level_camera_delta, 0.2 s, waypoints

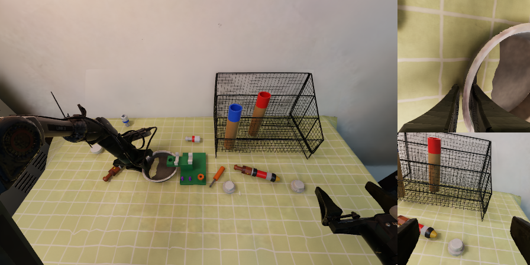R 317 367 162, 1 22 97, 99 -15 3, 100. L -210 531 329, 34 94 2, 94 -34 6, 11. Camera 548, -2 73 69, 100 2 0

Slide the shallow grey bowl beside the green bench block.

L494487501500499500516
